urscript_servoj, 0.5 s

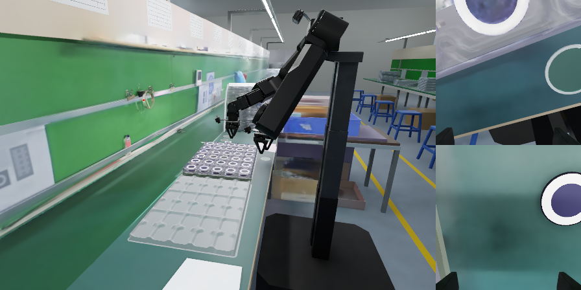R joints -39 31 71 -82 -67 -45 66, 409 -187 60, 0 3 -100, 2 -100 -3, 61. L joints 28 -22 -93 110 40 72 -77, 202 60 71, -1 0 -100, -32 -95 1, 60. Camera 113 1248 472, 25 -92 -31, -97 -26 0
servoj([-0.6775, 0.5336, 1.2416, -1.4266, -1.1741, -0.7910, 1.1505]) # right
rq_move(99) # right
servoj([0.4902, -0.3894, -1.6215, 1.9130, 0.6989, 1.2545, -1.3436]) # left
rq_move(102) # left

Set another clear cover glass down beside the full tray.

servoj([-0.7464, 0.5367, 1.1874, -1.1863, -1.2281, -0.6515, 1.1399]) # right
rq_move(98) # right
servoj([0.5110, -0.2570, -1.6888, 1.8165, 0.7020, 1.3156, -1.3396]) # left
rq_move(99) # left
